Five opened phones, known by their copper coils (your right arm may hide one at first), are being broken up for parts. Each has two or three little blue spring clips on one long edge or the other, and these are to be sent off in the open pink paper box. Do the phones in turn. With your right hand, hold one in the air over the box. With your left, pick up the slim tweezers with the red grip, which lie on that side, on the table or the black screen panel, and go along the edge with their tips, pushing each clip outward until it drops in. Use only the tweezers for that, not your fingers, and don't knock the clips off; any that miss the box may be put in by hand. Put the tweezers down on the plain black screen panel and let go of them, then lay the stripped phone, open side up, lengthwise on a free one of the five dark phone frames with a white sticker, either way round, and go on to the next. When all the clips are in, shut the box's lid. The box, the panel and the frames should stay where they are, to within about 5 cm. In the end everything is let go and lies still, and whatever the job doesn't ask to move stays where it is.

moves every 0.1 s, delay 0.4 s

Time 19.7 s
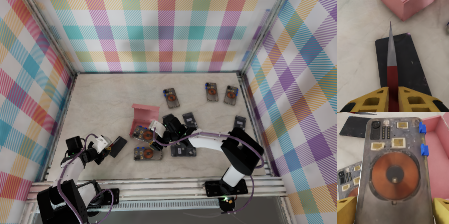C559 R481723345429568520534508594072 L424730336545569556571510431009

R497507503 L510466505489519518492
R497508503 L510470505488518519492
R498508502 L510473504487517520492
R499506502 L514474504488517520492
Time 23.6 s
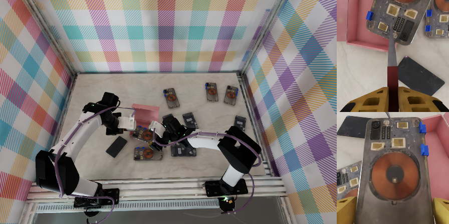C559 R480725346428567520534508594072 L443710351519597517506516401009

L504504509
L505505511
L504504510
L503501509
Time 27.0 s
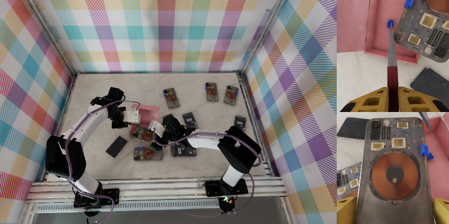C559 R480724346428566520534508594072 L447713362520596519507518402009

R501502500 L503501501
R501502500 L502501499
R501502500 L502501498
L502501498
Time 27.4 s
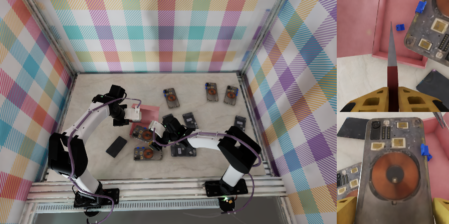C559 R480724346428566520534508594072 L448713365520596520507519402009

L502501498
L502501498
L501501498
hold
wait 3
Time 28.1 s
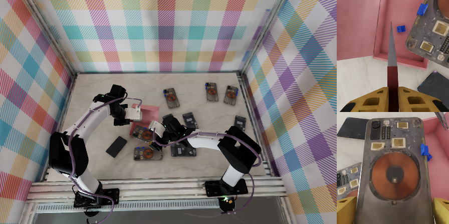C559 R480724346428566520534508594072 L449713365520596520507519402009

hold
L500490500
L499479499
L499476488
L499480475
L500488458
L500488450
L499492459
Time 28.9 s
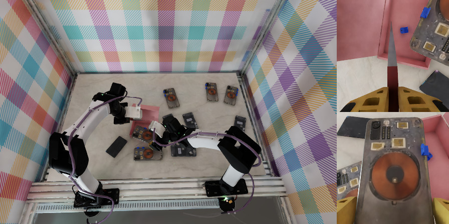C559 R480725346428567520534508594072 L449709367521595522507521402009

L498499467
L498507472
L499515479
L500513490
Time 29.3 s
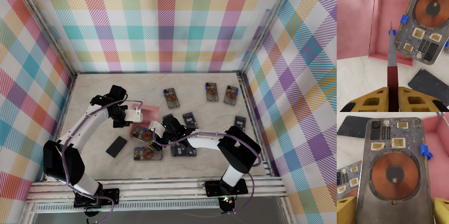C559 R480725346428567520534508594072 L451705358521596521506520402009

L500508500503499499492
L501507505504499498492
L502507506503499499492
L502508506503499499492
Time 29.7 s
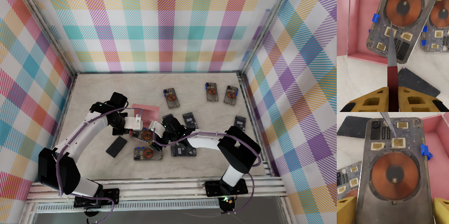C559 R480725346428567520534508594072 L451709349519597516506515401009

L501508504
L501510504
L501511504
L502512506
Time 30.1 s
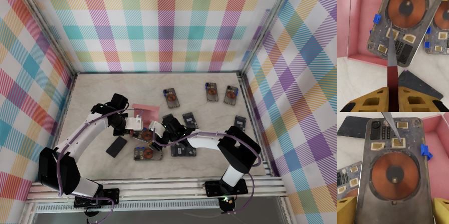C559 R480725346428567520534508594072 L451710351520596519507518402009

L501510505
L501507503
L500504502
L500503501
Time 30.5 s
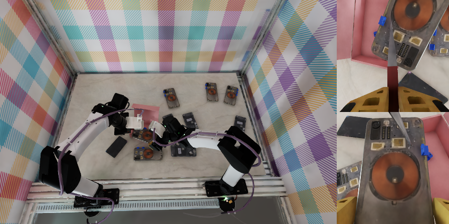C559 R480725346428567520534508594072 L452711352520596520507519402009

L500503500
L500503500
L500503500
L499503499
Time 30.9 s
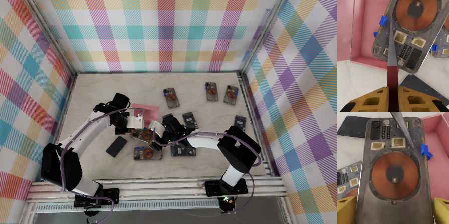C559 R480725346428567520534508594072 L452712353520596519507518402009

L499502499
hold
hold
hold
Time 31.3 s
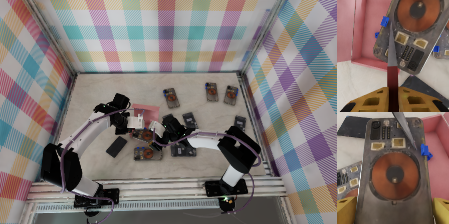C559 R480725346428567520534508594072 L452713354520596520507519402009

hold
L501500502
L502501504
L503502507
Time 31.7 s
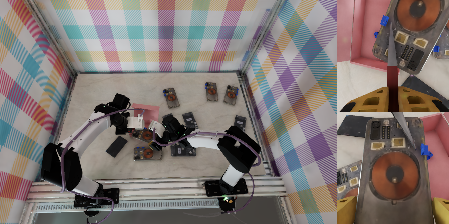C559 R480725346428567520534508594072 L452713354520596520507519402009

L504503510
L505502513
R499497500 L505500516
R498495501 L506498518
R497495501 L505497517
R497494500 L505496515
R497495500 L505496515
R497495500 L505495515
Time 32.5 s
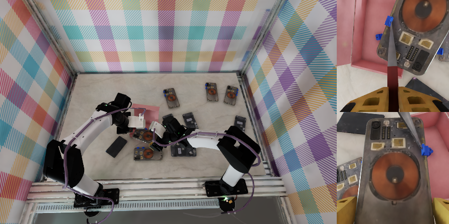C559 R481726346430568520535508593072 L453715356520596519507518402009

R498496499 L505495515
R499498498 L504495511
R500498498 L503495508
R500499498 L502495506
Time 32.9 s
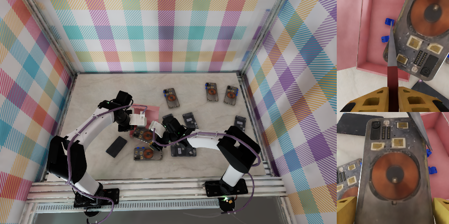C559 R481725346429567521535507593072 L454715359520596519507518402009

L502495506
L502495506
L502495506
L502497504
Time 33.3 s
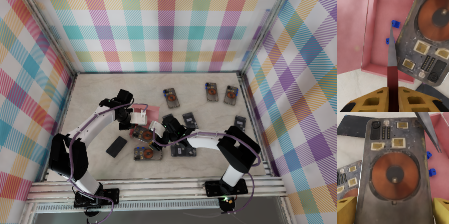C559 R480725346429567521534508594072 L455715360520596519507518402009

hold
hold
hold
hold
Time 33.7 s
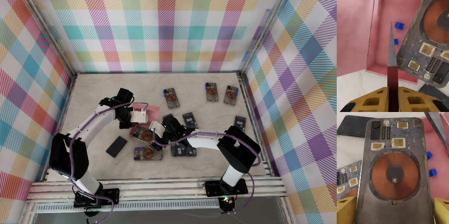C559 R480725346428567520534508594072 L455714362520596521507520402009

hold
L500494499
L500488499
L499476501500500499492
L498467503499499498492
L481464501499495495492
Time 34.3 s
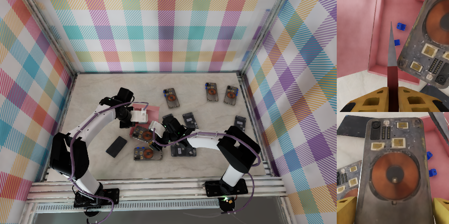C559 R480725346428567520534508594072 L456714363520596521507520402009

L465466498498491492492
L456482483496489490492
L459487471498490488492
L469489462502492486492
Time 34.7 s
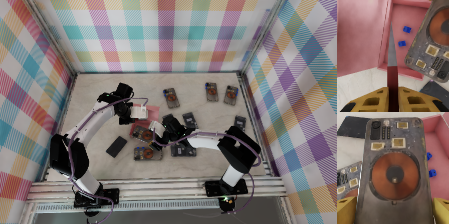C559 R480725346428567520534508594072 L456703366522594525508523403009

L483493468502497488492
L488500471502496487492
L486507472503494486492
L484511469503492486492
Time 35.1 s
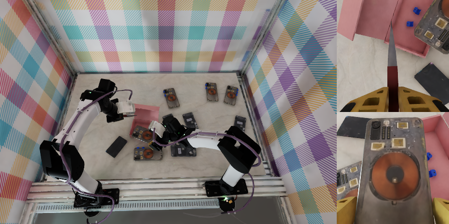C559 R480725346428567520534508594072 L439701361524594525527519405009

L486511471506490485492
L491513475509490483492
L495514479508491484492
L497518481508490484492
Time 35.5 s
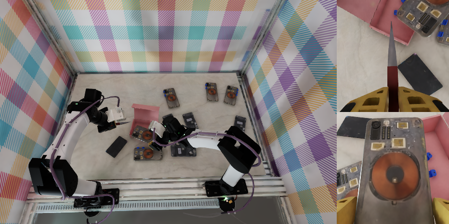C559 R480725346428567520534508594072 L432704350529592524538512408009

L499519484509489483492
L500519485509489484492
L501521487509489484492
L502524490510489484492
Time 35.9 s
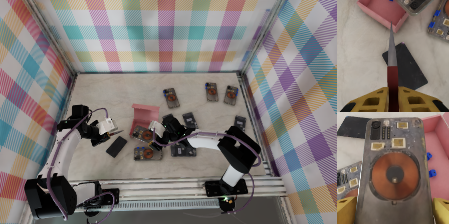C559 R480725346428567520534508594072 L427710341535589530549510413009

L502525491509489485492
L503526495509490486492
L504522501511491488492
L504519504511493489492
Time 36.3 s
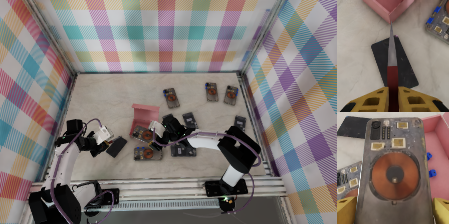C559 R480725346428567520534508594072 L425720334540584537562505422009

L503514505511494491492
L503509508510496493492
L503509507509498494492
L504508506507500495492
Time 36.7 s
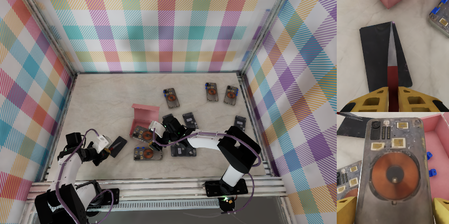C559 R480725346428567520534508594072 L425732329544579543572497431009

L504507505507500496492
L504504504507501496492
L505505502506501496492
L505505501505501496492
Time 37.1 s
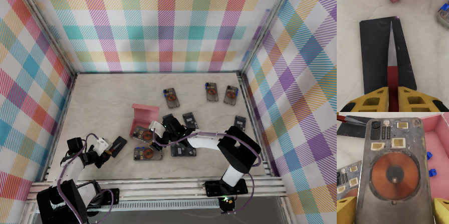C559 R480725346428567520534508594072 L425736329545576547575497434009

L505506501505501497492
L505503501505501497492
L505500501505501497492
L505499499505501497492
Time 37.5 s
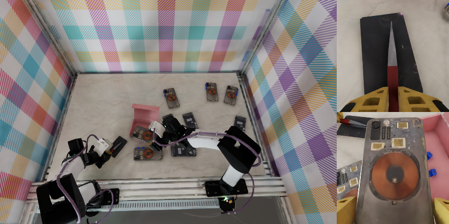C559 R480725346428567520534508594072 L424739330545575549576497434009

L506500498504501496492
L506500498504501496492
L506499498504501496492
L505499498503501497492
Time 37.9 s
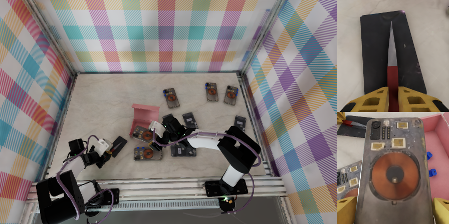C559 R480725346428567520534508594072 L424740331544575550576499435009

L503498499
L502498500
hold
L500498501
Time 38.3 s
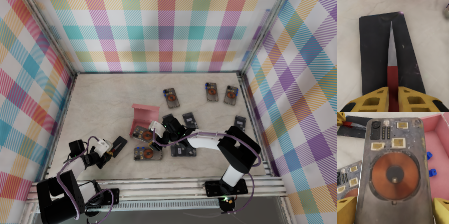C559 R480725346428567520534508594072 L425740330547572551575498434009

L499498501
hold
hold
hold
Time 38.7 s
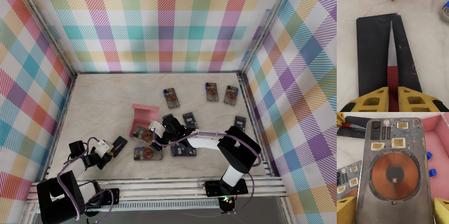C559 R480725346428567520534508594072 L426740330547572551575498434009

hold
L500500500500500500524
L500500500500500500524
L500500500500500500519
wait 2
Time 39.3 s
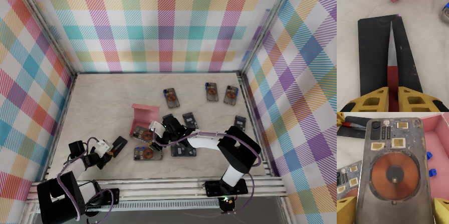C559 R480725346428567520534508594072 L426740330547571552575498434010

hold
R502494499
R503489498
R510480495499502499490
R517474493499504499490
R527477494499512498490 L500493500
R535486496497519497490 L500486500
